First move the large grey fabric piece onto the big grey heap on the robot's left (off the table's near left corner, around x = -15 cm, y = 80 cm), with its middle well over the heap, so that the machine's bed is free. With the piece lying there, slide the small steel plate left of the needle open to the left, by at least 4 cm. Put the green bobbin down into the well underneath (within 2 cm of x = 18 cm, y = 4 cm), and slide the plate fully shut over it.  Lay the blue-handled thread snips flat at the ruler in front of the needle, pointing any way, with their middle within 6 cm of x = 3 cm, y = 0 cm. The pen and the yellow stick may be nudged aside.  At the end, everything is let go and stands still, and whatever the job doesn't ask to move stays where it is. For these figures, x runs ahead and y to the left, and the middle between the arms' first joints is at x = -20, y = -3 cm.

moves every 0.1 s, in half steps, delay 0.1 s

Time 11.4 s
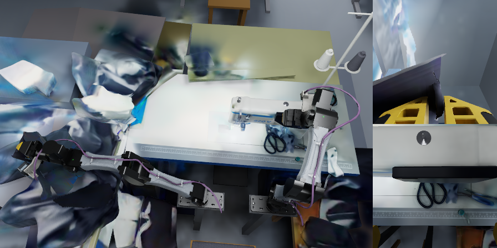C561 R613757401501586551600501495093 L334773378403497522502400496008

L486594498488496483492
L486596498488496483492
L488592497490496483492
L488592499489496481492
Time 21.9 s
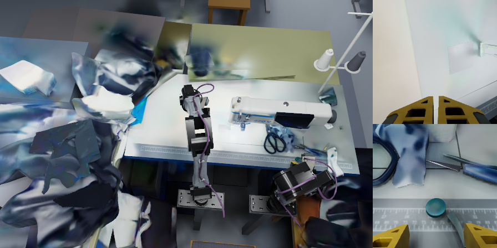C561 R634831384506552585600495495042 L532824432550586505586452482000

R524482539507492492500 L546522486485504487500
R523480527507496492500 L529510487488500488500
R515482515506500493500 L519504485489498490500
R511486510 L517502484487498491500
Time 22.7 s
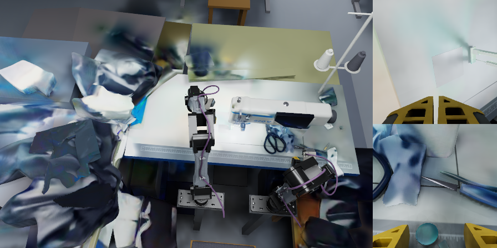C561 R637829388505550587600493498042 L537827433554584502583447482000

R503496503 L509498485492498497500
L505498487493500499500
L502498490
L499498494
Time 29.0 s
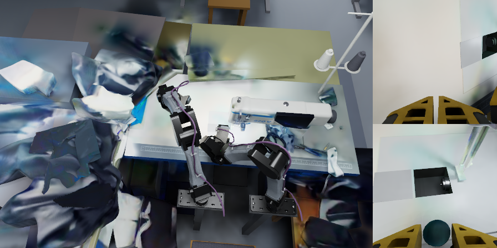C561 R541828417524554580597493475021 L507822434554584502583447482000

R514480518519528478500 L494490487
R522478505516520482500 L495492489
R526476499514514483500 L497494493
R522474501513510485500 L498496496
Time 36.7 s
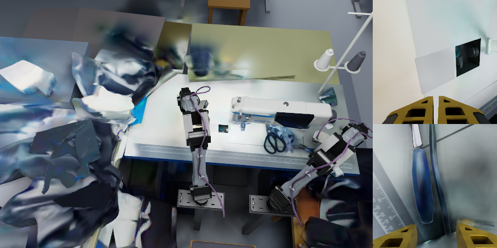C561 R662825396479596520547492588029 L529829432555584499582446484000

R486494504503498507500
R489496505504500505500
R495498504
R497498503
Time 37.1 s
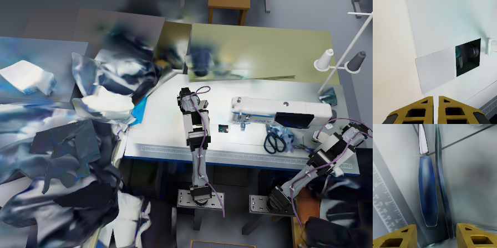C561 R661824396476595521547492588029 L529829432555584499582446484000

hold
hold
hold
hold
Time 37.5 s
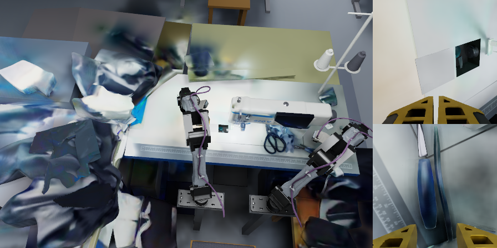C561 R661824396476595522547492588029 L529828432555584500582446484000

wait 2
R509514496498506501500 L514516498
R519526494497512503500 L527532497
R520538491494514507500 L531546495
R518550492493514510500 L529560487
R516548493493512510500 L517562488
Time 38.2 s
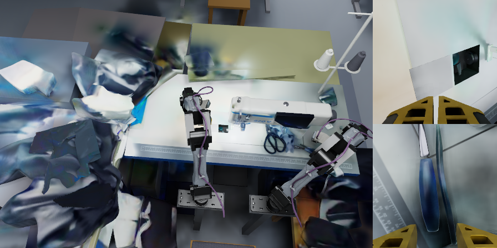C561 R661828395473594519549496587029 L532831433554584501583447482000

R514542496494510507500 L507566490
R513532501497508503500 L504558489
R513528501499508503500 L504550485493500499500
R513524501499506503500 L505538482493500499500
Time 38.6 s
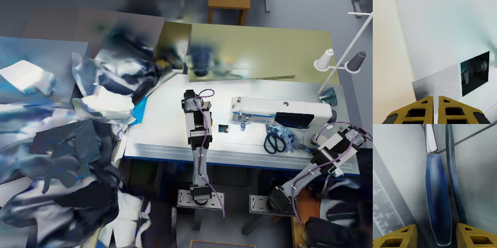C561 R660832394469594517550501586029 L533835434554584503583447482000

R511526500497506503500 L504532480491500500500
R512522501498506501500 L504532480491500500500
R514514502 L504530479491500500500
R514510502 L504528480491502500500
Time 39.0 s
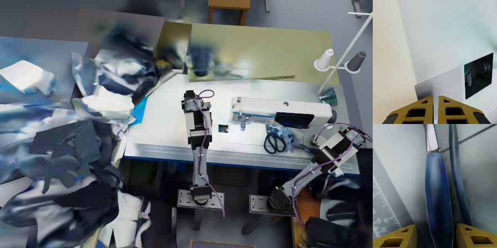C561 R660834394467593516551503586029 L533836434554584503583447482000

R514510502 L503520488493502499500
R514510502 L502516490
R514510502 L502516490
R513508501 L498516490
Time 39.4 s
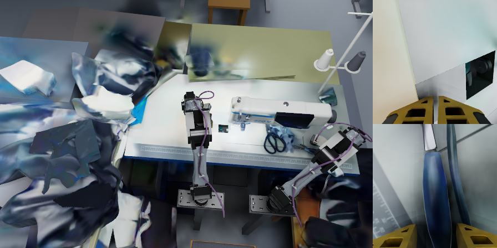C561 R660835394468593516551503586029 L534837433556583502582445483000

R511506500 L496516491495502504500
R509502500 L496516491496502506500
R507500501 L496516491496502506500
R505500502 L496516491496502506500
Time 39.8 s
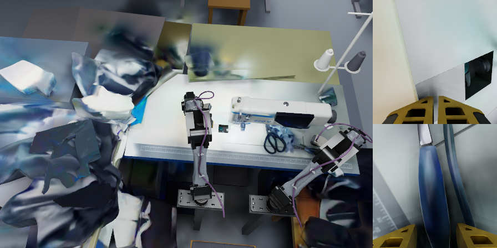C561 R661835394468593517553503585029 L534837433557582502581444483000

L496516491496502506500
L496516491496502506500
L496516491496502506500
L496516491496502506500
R499500498498500501492 L502516490496502506490
R499500498498500501492 L510516489496502506500
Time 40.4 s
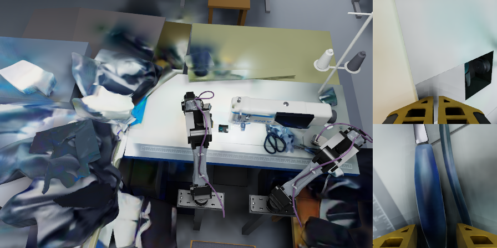C561 R662835394468593517553502585026 L534837433557582502581444483000

R498500496498500501484 L521516488496500506500
R496500495499500503486 L527516488496500506500
R496500495499500503487 L527516488497500508500
R497500497499500503492 L524514489496500511500
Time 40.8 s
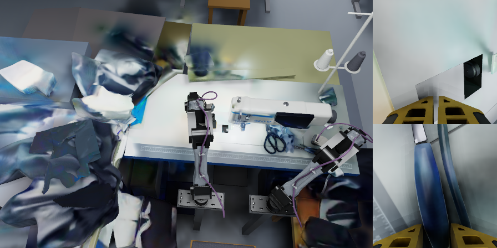C561 R662835394469593517553502585019 L540837432560580501579441483000

R507448506509500487492 L519514489497500512500
R519398513519500474492 L517516490498498514500
R520382515522500470490 L516516491499498513500
R520378515524500470490 L514516492500498515500
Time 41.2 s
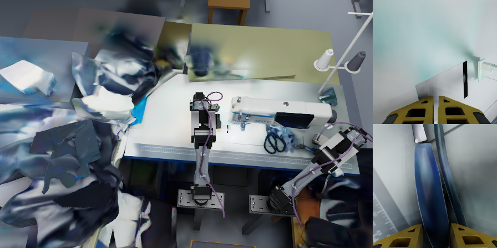C561 R664829396475594522553494585019 L546837432561580500578440483000

R473416488512496483490 L511516491498498516500
R429452464502494499490 L509516491498498514500
R376474457500500511490 L507516490499500513500
R348478465503506516490 L501516488499500513500
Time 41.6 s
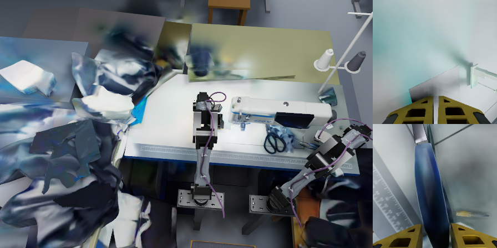C561 R658820392479595525553490584019 L548837432560580501579441484000

R341474482509514516490 L497516488499502513500
R347468501515522515490 L495516489499502513500
R358466511520526515490 L495516489499502513500
R363468518522530514490 L494516487499502513500
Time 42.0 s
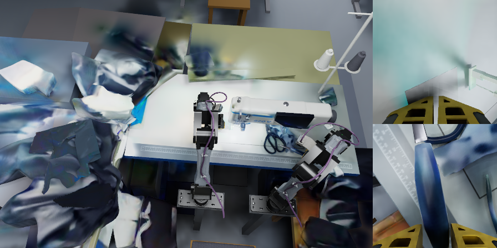C561 R632818387473593526559495581019 L549837432560580501579441485000

R354478517519528513490 L494516487498502514500
R345486515517528514490 L494516487498502514500
R339492513514526511490 L495516489498502514500
R341494512509528511490 L495516489499504513500
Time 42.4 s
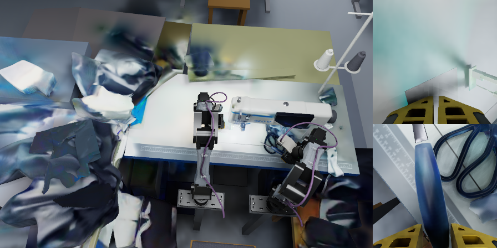C561 R610817386470591530564496577019 L549837432560580501579441485000

R348496513505530506490 L493516490499504513500
R357498514502536504490 L493516490499504513500
R383524513490538498490 L493516490499504513500
R405550512483540492490 L493514490499504513500
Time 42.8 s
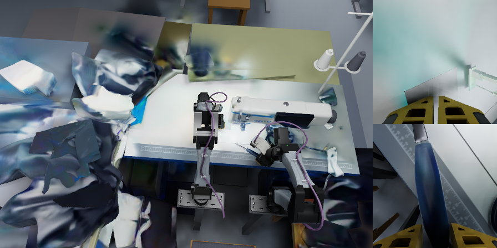C561 R579818383468592525564501576019 L549837432560580501579441485000

R432560524490536493490 L493516490499504513500
R442556537502530495490 L493516490499504513500
R452536545515522500490 L493516490499504513500
R455520551521516504490 L493516490499504513500
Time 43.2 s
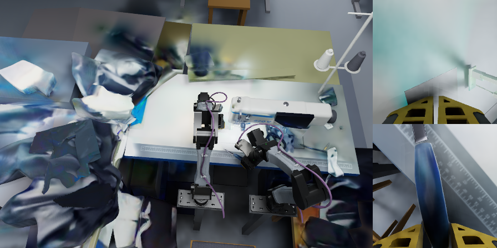C561 R570828382476596515572507569019 L549837432560580501579441485000

R469510543522512505490 L493514490499504513500
R480500533520508504490 L493516490499504513500
R488494527518504505490 L493514490499504513500
R493494523517502503490 L494514492499504513500
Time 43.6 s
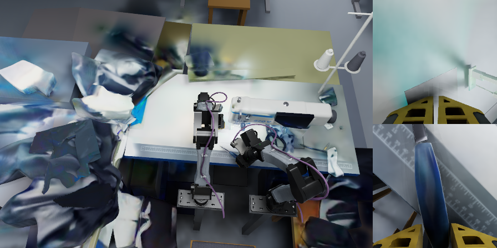C561 R566831385477595519576506565019 L549837432560580501579441485000

R493494519514500502490 L493516490499504513500
R493494519514500502490 L493516490499504513500
R494494516512500501490 L493516490499504513500
R495494513510500502490 L493516490499504513500
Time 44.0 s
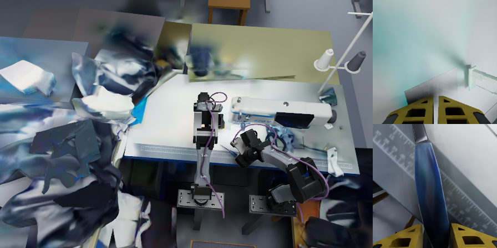C561 R565831386477595521576504565019 L549837432560580501579441485000

R495494509507500501490 L493516490499504513500
R498494505 L493516490499504513500
R497494503 L493514490499504513500
R500494500 L493516490499504513500
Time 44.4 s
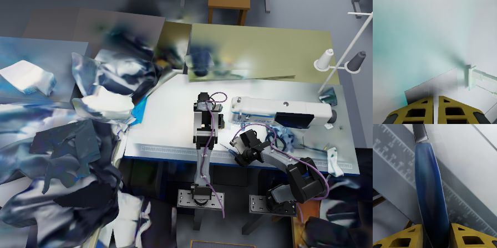C561 R565831387476594524576503565019 L549837432560580501579441485000

R500496500 L493516490499504513500
L493516490499504513500
L493516490499504513500
L493514490499504513500
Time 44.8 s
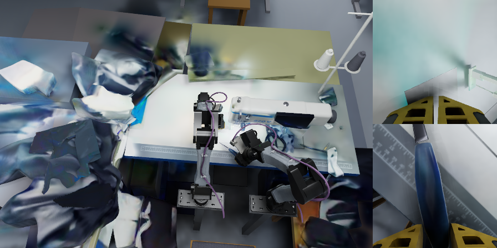C561 R565830388476594525576502565019 L549837432560580501579441485000

R501510497 L500460509515502504500
R501518497 L505402526531500497500
R501528497 L504388529536500497500
R500534500 L500378535540500495500
R498528501 L461392524529500500514
R499518503 L423412510517500503510
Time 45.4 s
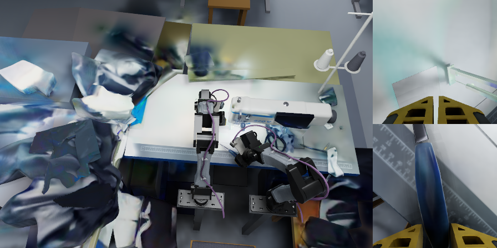C561 R565833387476594525576502565019 L549828434560580509579443478002

R497510503500500500520 L378446496496500506520
R498510501500500500520 L342468485482500508512
R491468515515500509515 L346466479482504508517
R486426528532500517500 L365468464480510509511
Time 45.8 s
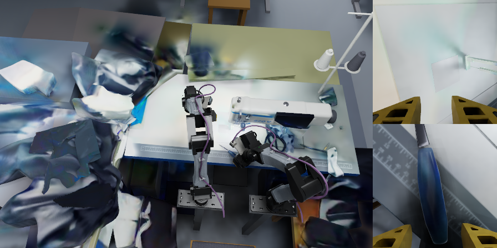C561 R565833388475593526576502565038 L531824435558581510581444483024

R483404532540500521500 L404458458485512507510
R484402529540500521500 L430448466492512506505
R511426495515500509500 L459458472494510505500
R535440467494500496500 L476470476495508502500
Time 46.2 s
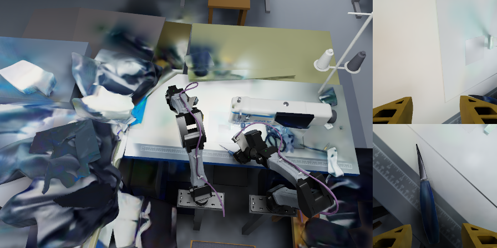C561 R563818392465582545576496565038 L516821433555583503583446484036

R551444447480498489500 L485476481496506502500
R557438441476498485500 L487476486
R546452442476494486500 L485476491
R537468442475492487500 L485476491
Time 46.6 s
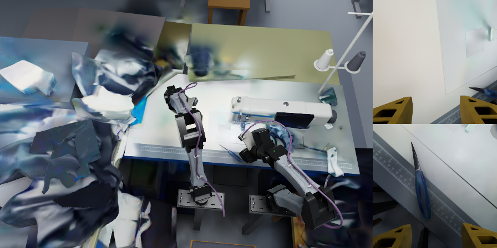C561 R570808387471586542578496562038 L516821431555583500582445483036

R524506452468492488500 L487478495
R515530465464492488500 L491482495
R505528476471492493500 L497486497
R500512485481492497500 L499490498
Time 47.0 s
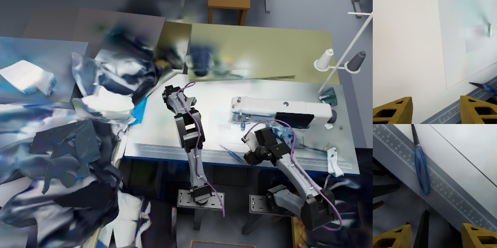C561 R573811383477593529578499563038 L514820430555583499582446484036

R498498490492492501500 L501490502
R495488494497494503500 L499492503
R495488494497494503500 L500492504
R496488495497494503500 L499492503
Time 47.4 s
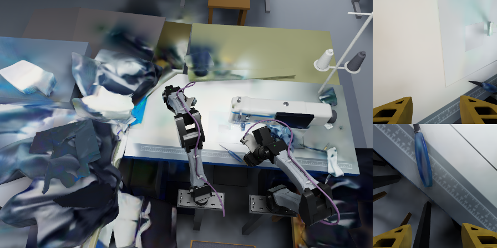C561 R573812382478594527577500563038 L514820430555583498582445484036

R496488495497494503500 L499492503
R497492497 L500492504
R498496496 L499492503
L499496503
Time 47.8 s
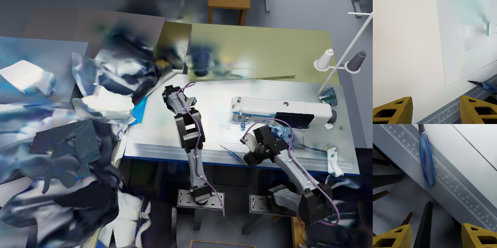C561 R573811381476594525576502565038 L514819430555584499582446483036

hold
hold
hold
hold
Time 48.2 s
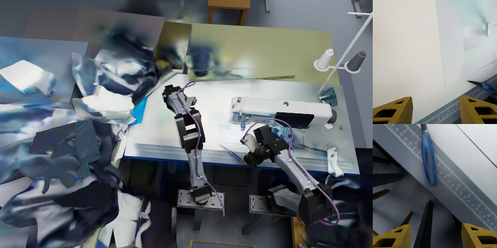C561 R573811381476594525575502566038 L514818430555584499582446483036

hold
hold
hold
hold
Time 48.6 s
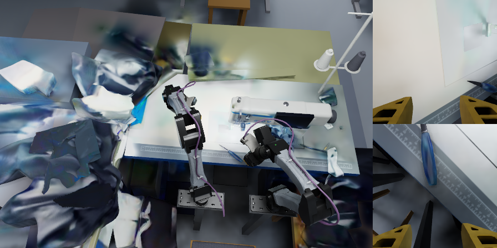C561 R573811381476594525576502566038 L514818430555584499582446483036

hold
hold
hold
hold
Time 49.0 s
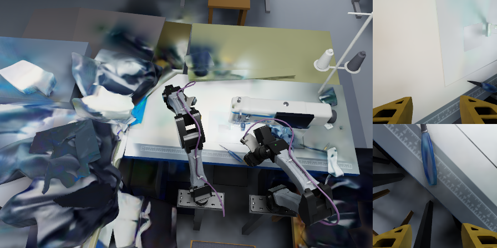C561 R573811381476594525576502566038 L514818430555584499582446483036

hold
hold
hold
hold
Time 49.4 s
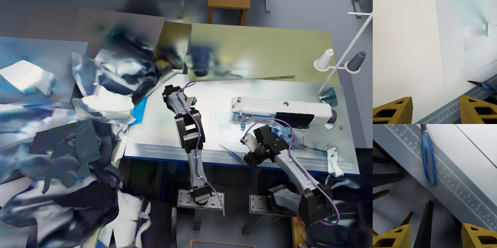C561 R573811381476594525576502566038 L514818430555584499582446483036

done
